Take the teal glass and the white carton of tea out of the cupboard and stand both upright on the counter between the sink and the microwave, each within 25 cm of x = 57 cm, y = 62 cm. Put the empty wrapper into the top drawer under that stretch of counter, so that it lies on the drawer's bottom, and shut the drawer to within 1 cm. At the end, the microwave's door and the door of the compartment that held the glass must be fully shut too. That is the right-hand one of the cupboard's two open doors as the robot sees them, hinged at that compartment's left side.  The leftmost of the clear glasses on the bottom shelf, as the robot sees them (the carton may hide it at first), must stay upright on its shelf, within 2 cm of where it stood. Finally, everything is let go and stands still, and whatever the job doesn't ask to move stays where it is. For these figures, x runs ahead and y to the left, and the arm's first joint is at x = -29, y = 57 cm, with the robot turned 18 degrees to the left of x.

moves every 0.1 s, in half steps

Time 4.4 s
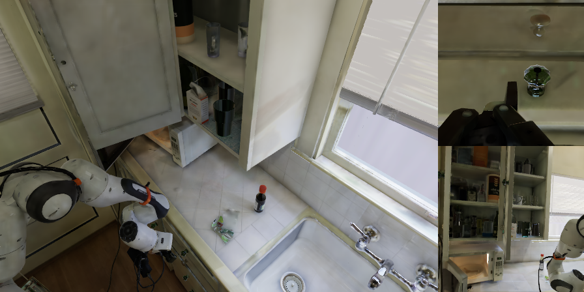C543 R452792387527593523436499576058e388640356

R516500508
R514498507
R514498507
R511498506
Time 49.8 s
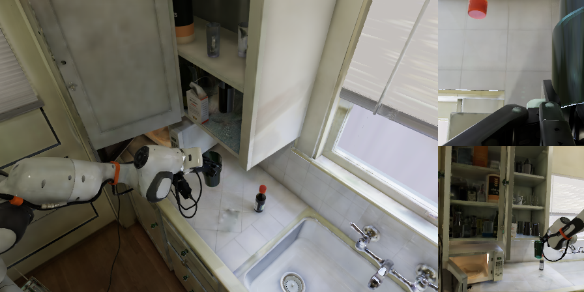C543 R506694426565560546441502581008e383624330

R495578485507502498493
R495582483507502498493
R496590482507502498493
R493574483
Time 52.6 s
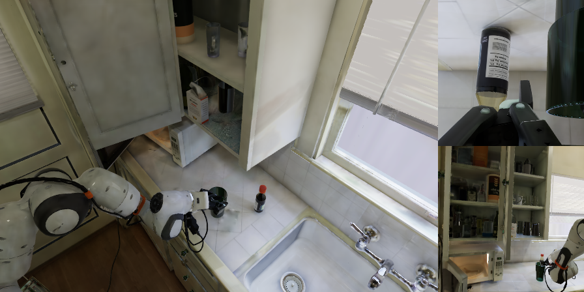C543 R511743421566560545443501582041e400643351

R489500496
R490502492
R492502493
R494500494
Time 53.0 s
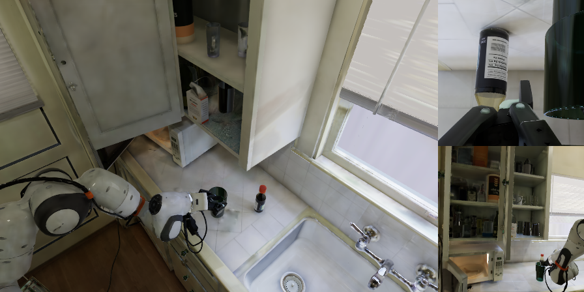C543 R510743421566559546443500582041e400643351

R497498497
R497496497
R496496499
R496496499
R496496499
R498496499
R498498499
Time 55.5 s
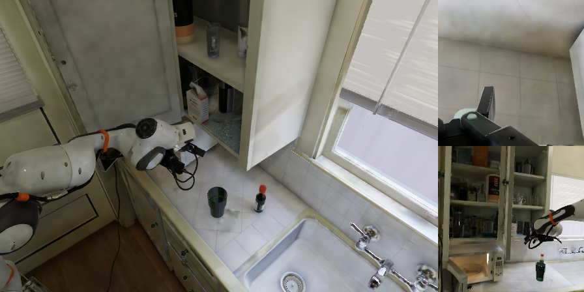C543 R480694451533577554416497555089e384624330

R531402545517452495500
R538406541520454492500
R543410539522454493500
R547414540524454492500
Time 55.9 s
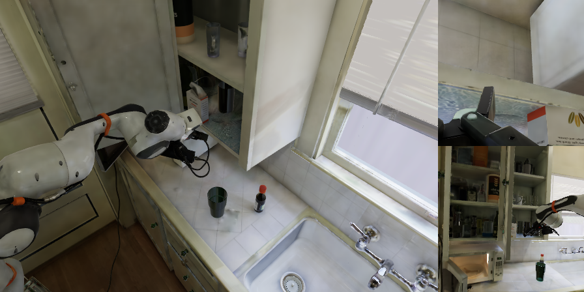C543 R480678456520572567405496532089e386624328

R552414540526454492500
R555412541528456493500
R558410540528456493500
R560408541528456493500
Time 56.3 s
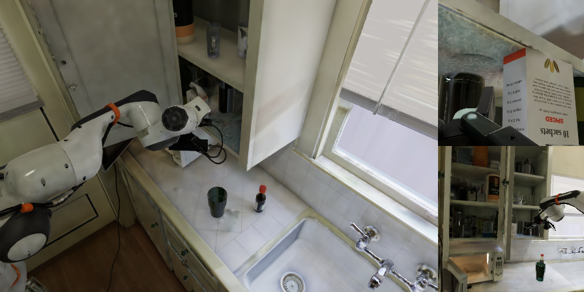C543 R481665460505563577400498508089e391626328

R557436531522468497500
R554464521515482499500
R550490514510494501500
R543500511508498503500
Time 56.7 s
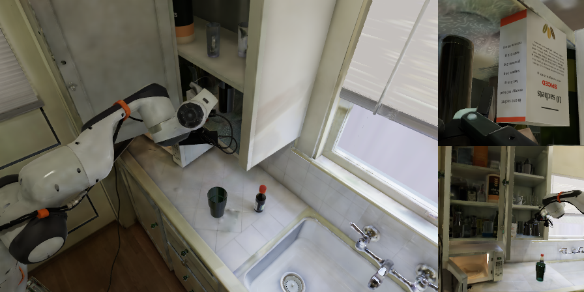C543 R483656463496558581400500494089e398630329

R538502507
R537502503
R536502500
R526502499
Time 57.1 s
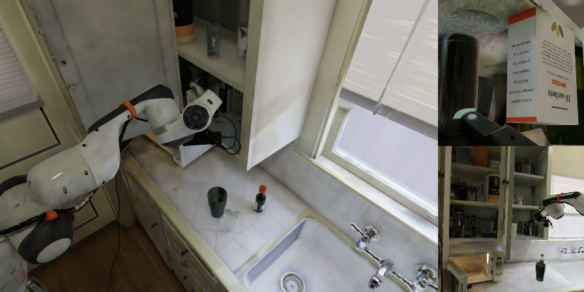C543 R487657464495556583400499494089e401632330

R515500499
R504498499
R498496499
R494496500
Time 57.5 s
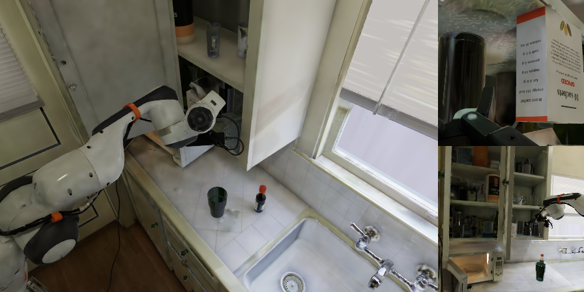C543 R489657464495555583400499494089e403634331

R494500500
R494502500
R494502498
R496502499
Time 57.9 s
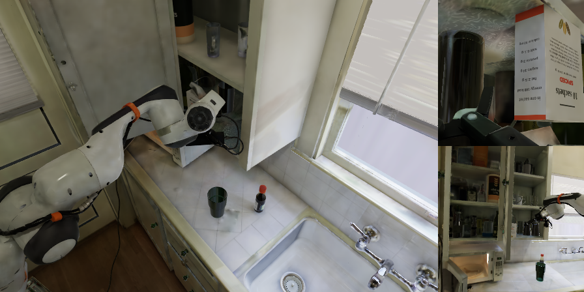C543 R488657464494555583400499494089e403634331

R497502497
R499502496
R499502496
R499502496
R499504496
R499504496
R499504496
R501504496
R501504496
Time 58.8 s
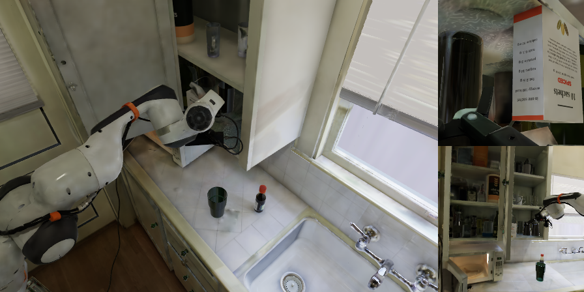C543 R488657464494556583400499494089e402633331

hold
hold
hold
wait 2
R499522521503500499500
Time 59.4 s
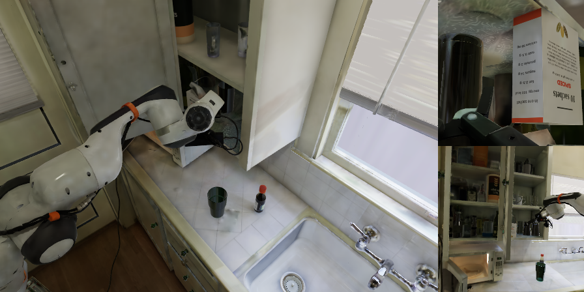C543 R488657464495556583400499494089e402633331

R497544539504496499500
R494556551506496500500
R493566566511492500500
R497570573513490498500
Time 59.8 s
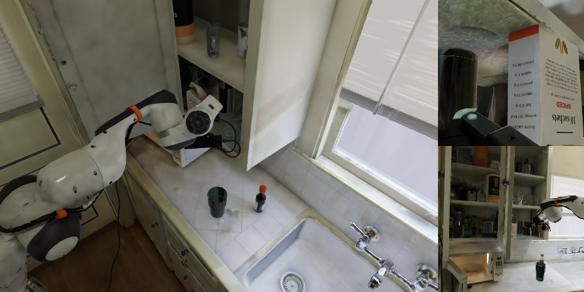C543 R486664468494556582400499494089e403634332

R498564571513490498500
R500556577513490498500
R500548583515492501500
R501524585513494500500
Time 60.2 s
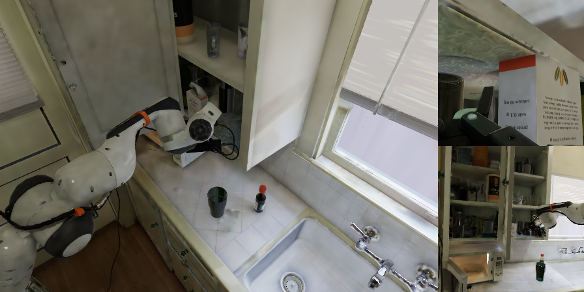C543 R484676477491554583401498490089e407640337

R506508583513494498500
R510496580511496498500
R514494575510498497500
R516496567507500498500
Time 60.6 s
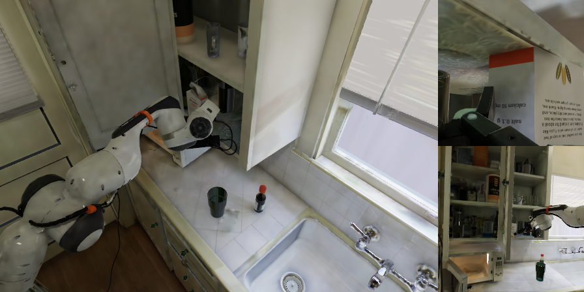C543 R482677485489552585401499488089e409644342

R518498562
R519500547
R520500539
R520500533
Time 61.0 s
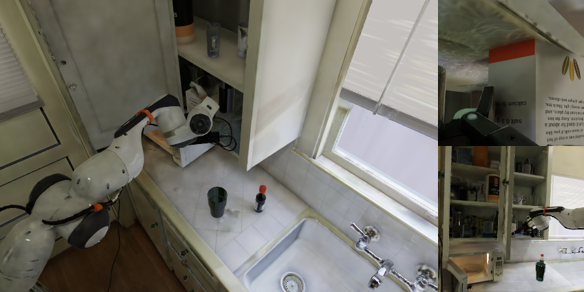C543 R481677491489551585401499488089e410648346

R520500526503500499460
R518500521503500499460
R515502518502500501460
R513504517502500501460
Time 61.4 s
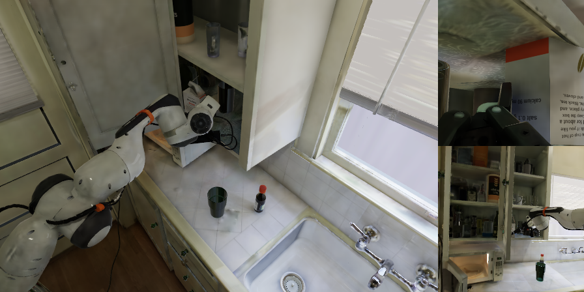C543 R482676492490551586401500488061e411650347

R512504515502500501460
R510502514502500501460
R509496510502500501460
R509490503502500501464
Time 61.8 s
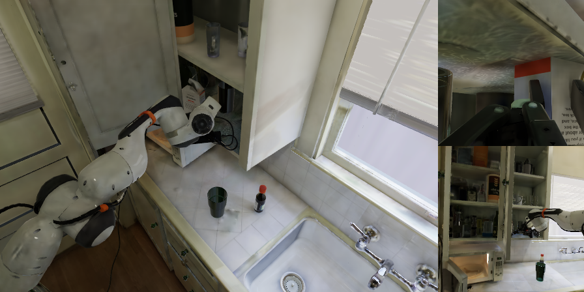C543 R484678494490551586401500489022e412653349

R504488501502498501474
R497488501502498501484
R493490502500498500493
R490492503
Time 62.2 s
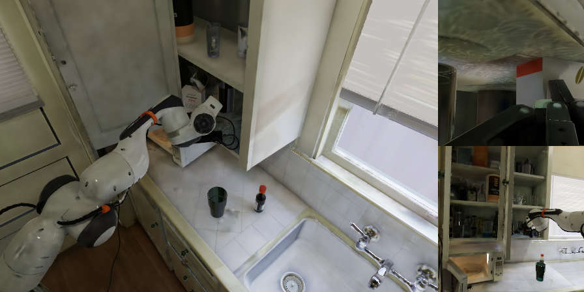C543 R484677494489550586401500488000e412654349

R496494501
R502498494
R508502490
R508502490
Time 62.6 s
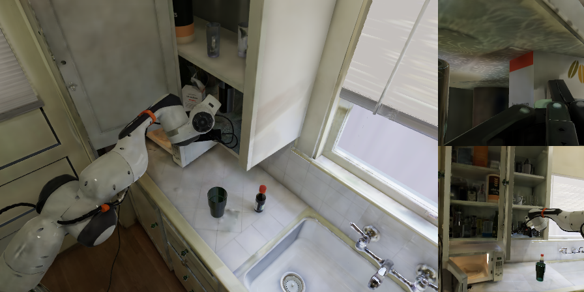C543 R483677495489550586401500487000e412654350

R508502490
R505502491
R500486494
R497470497
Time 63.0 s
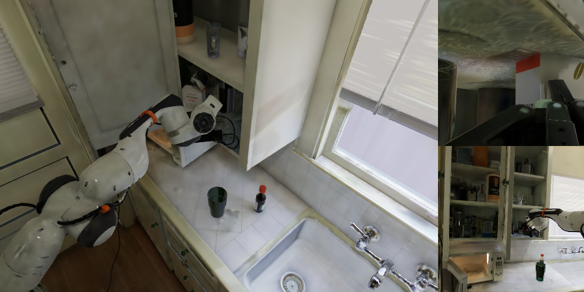C543 R484677494490550586401500488000e412654349

R494470498
R494476500
R493486502
R495494502
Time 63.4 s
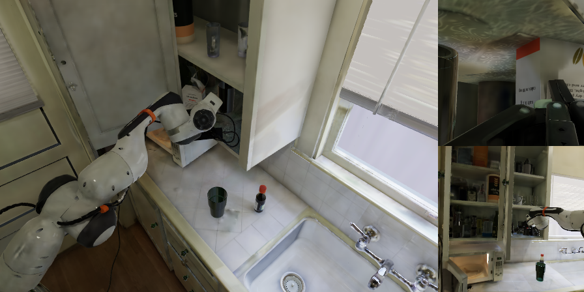C543 R484673494490550586401500488000e412654349

R495496502
R495496502
R497498503
hold
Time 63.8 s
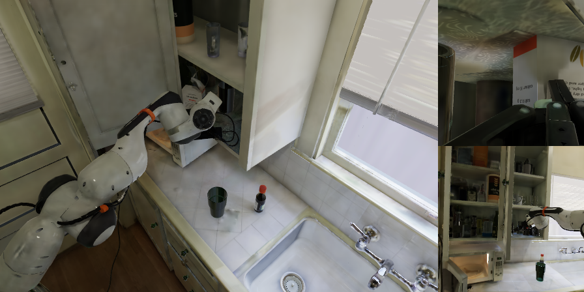C543 R484673494489550586401500488000e412654350

hold
hold
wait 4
R500504489
R499510478
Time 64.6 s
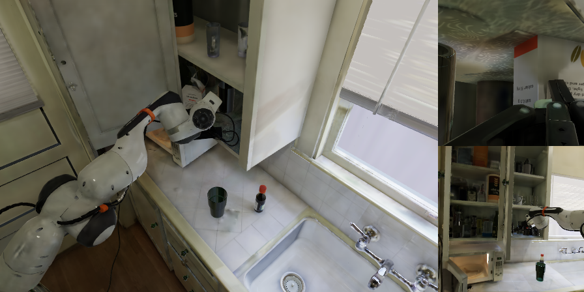C543 R484673494489550586401500488000e412653350

R497518480500502500540
R492526480502504501540
R485528488502504501540
R482530496504506499540
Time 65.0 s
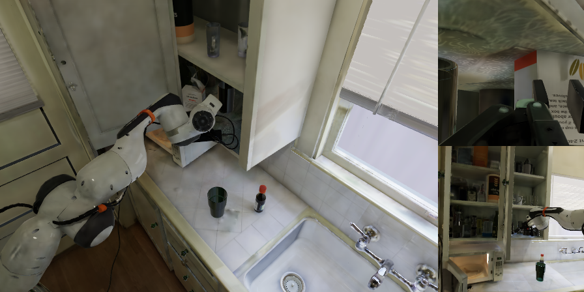C543 R484675492490552585401499489022e411652348

R484522498505504498538
R486514497505502498529
R489506502505502498520
R491502507505502498511
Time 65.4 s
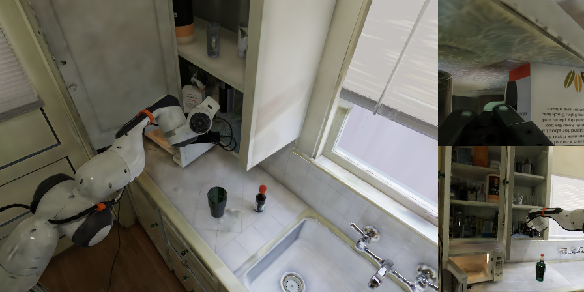C543 R483678493491552585400498491059e411650348

R493502514505502498500
R493504521
R495506526505502498500
R499506527505502498500
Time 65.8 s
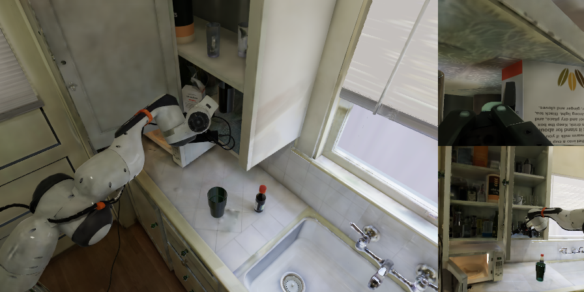C543 R481678494490552585401498490061e410651348

R504506525505502498500
R510508527505504498500
R513508530505504498500
R513506528505504498500
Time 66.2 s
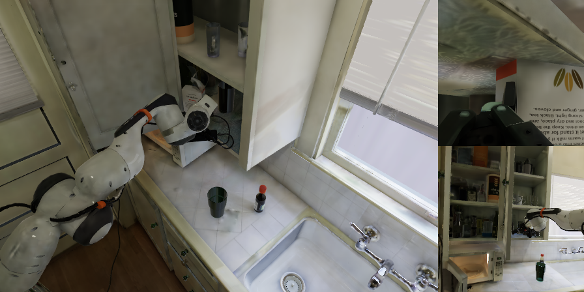C543 R480678496490552585401499489061e410651349

R515506524505504498500
R514504520504504499500
R514504515504504499500
R512504515504504499500
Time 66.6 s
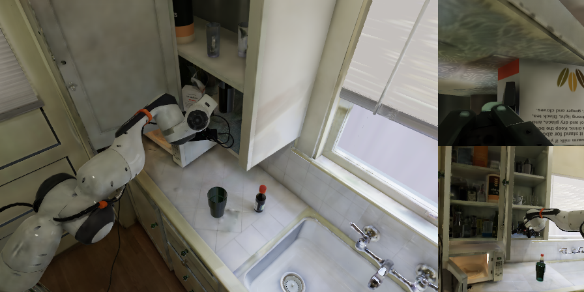C543 R480679497491552585401499489061e410653351

R512504513504504499500
R510504512
R507502509
R504500506
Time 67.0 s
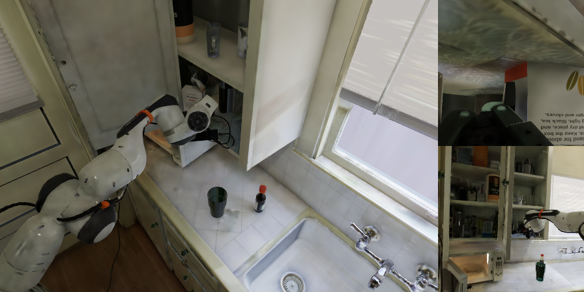C543 R481679499492551586400500491061e410654352

hold
hold
hold
hold
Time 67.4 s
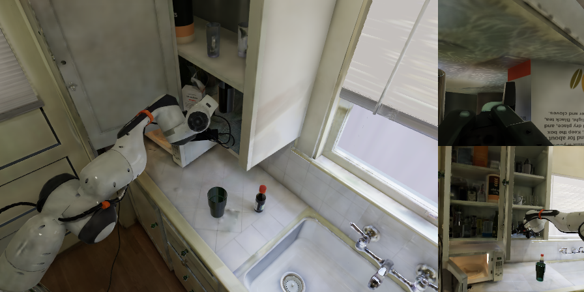C543 R482679499492550586400500491061e411655352

hold
hold
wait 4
R494502498
R487502500
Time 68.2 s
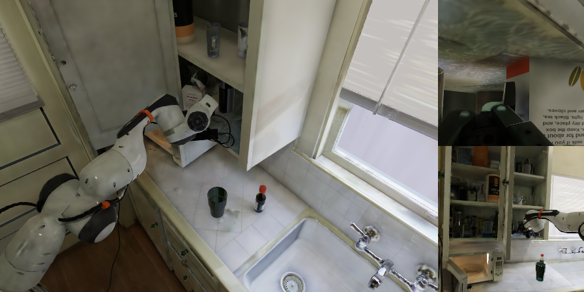C543 R481679499492550586400500491061e411655352

R482504498
R479506493
R478506486
R475504476
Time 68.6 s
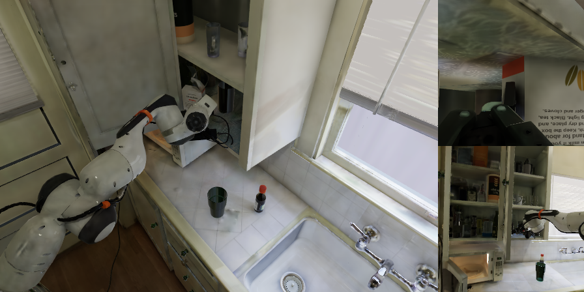C543 R480679500493549587400499492061e410655352

R470504472
R467502469
R467502469
R467502469
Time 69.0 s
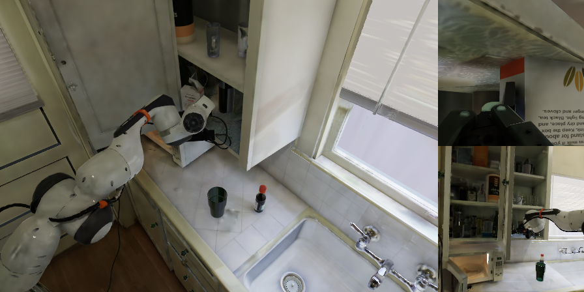C543 R479679498493549587400499493061e410651350

R470502472
R467502473
R467502473
R468502476
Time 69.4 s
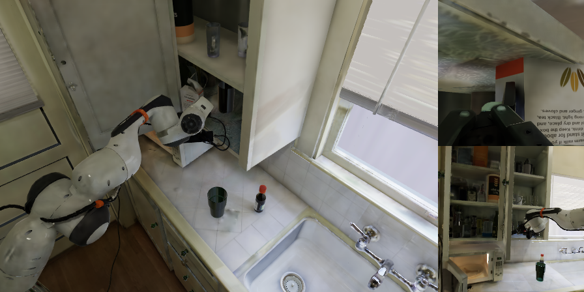C543 R477679496493550586400499493061e409648347

R469502478
R472502484
R473502486
R474502489
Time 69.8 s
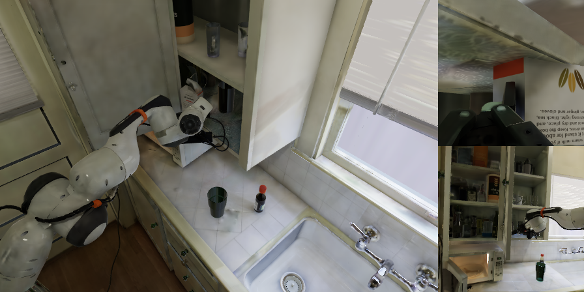C543 R477679495494550586400499493061e408647346

R476502489
R478502490
R480504495
R484504498
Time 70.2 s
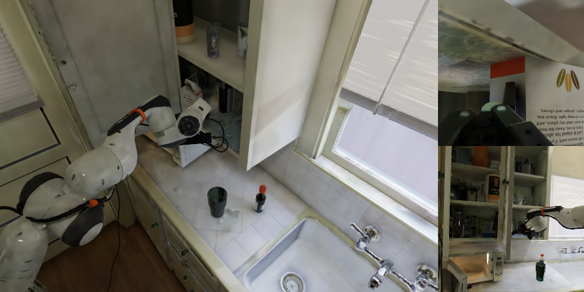C543 R475679493493550586400500492061e407644344

R486504503
R487504506
R489504507
R490504509
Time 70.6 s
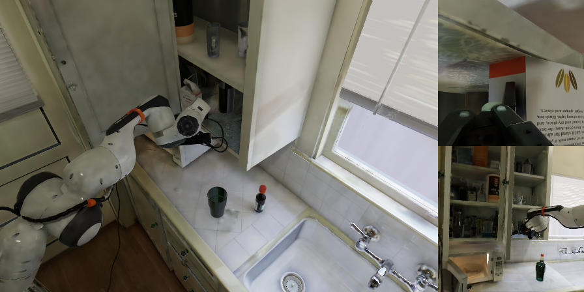C543 R475678492493550586400500492061e407643344

R490504509
R492504510
R492504510
R492504510
R492504510
R492504510
R498504506502496501528
R506502500502496501528
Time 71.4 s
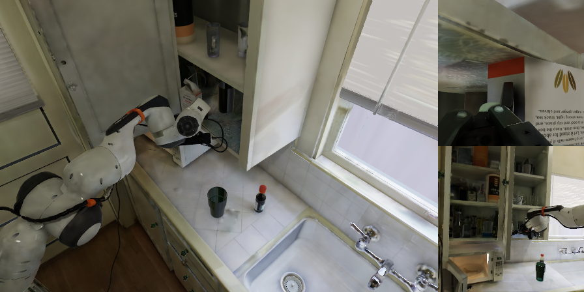C543 R474679493493550586400500492068e407643344

R514498503504490501525
R526488503506488502516
R539482503509484503506
R550476507511484504500
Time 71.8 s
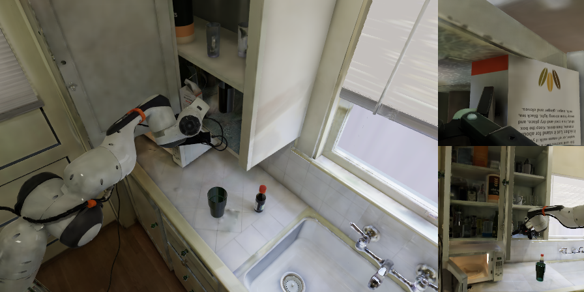C543 R472679493488550586401500486089e407644344

R557478514513484505500
R557482518513486505500
R553490523512490502500
R548496526510494501500
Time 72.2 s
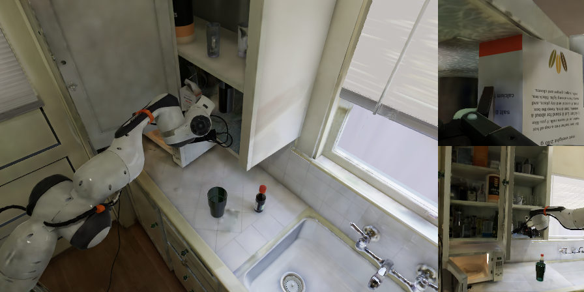C543 R473675494480546586402499478089e411648345

R542502526506498500500
R537504526
R535506525
R533506527
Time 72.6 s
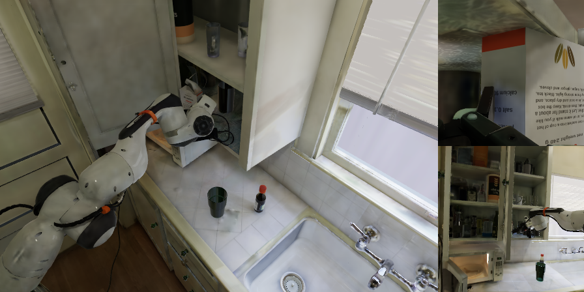C543 R474675496479544587403500476089e412652348

R531506526
R529508525
R527508525
R523510525
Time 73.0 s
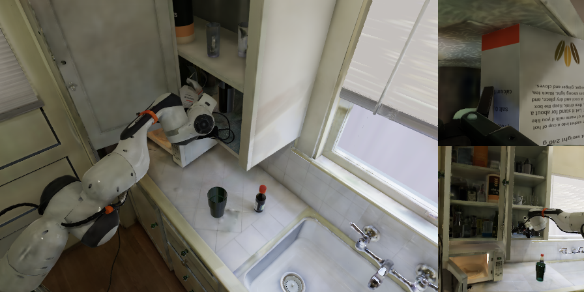C543 R475674499479543588403501476089e413655350

R523510519
R522510514
R522510510
R521510507
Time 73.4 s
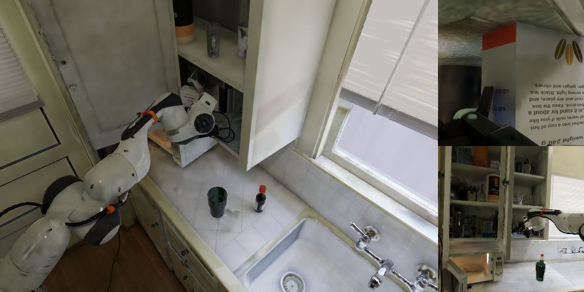C543 R475674501479542588403501476089e413657352

R521512507
R520512505
R520510505
R518502504
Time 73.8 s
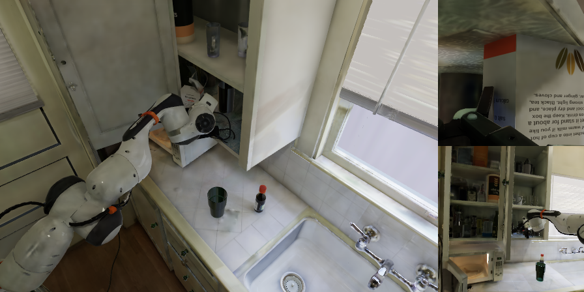C543 R476676501479544587403500476089e413659353

R516496502
R515490501
R515484499
R516484497
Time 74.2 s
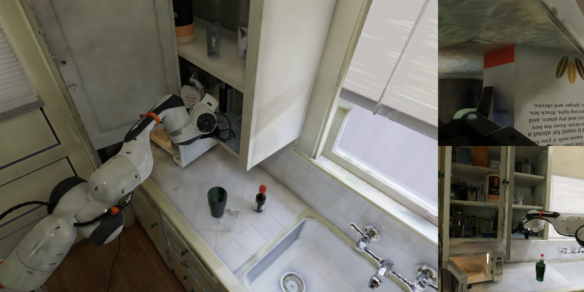C543 R476678502478545587403499476089e413662355

R515482495
R515484495
R513486494
R510490495
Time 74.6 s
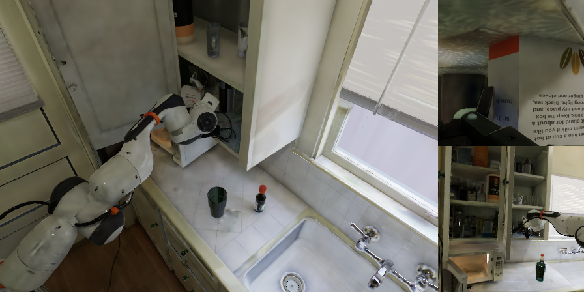C543 R477676502479544587403500476089e413662355

R508496494
R506500496
R504502495
R503502497
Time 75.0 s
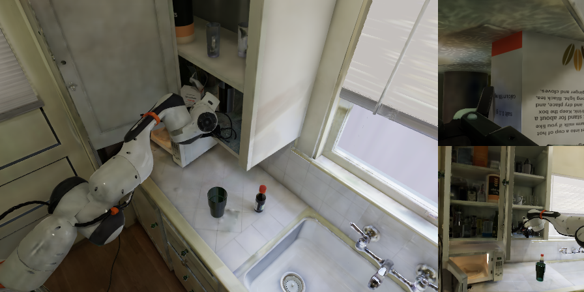C543 R477675502479544587403500477089e413662355

R503502497
hold
hold
hold
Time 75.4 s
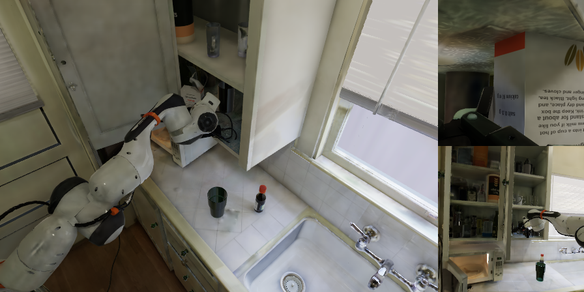C543 R478675502479544588403500477089e414662355

hold
hold
R503502492500500500480
R507502486500500500480
R504500482500500500483
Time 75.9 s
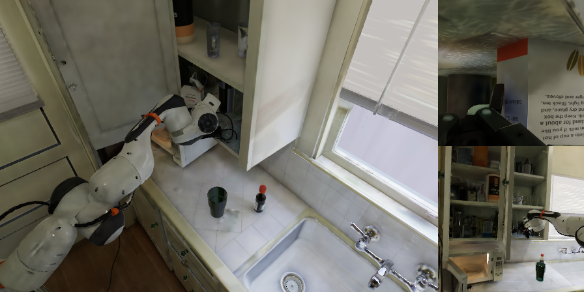C543 R479676501480544587403499478072e414662354

R498496482500500500493
R485494488
R473492492
R470492489
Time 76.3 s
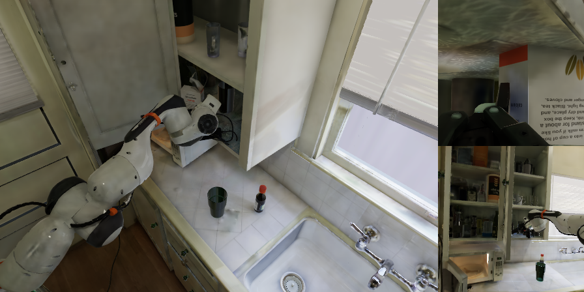C543 R479677499481545587402499479068e414659352

R472492484
R475492476
R473492473
R471494475
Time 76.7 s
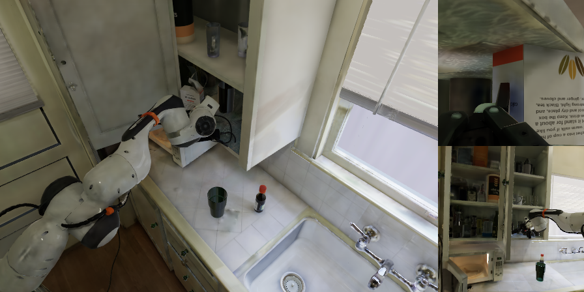C543 R478676497481545587402499479068e413655349

R468494476
R468494476
R470494477
R481492476
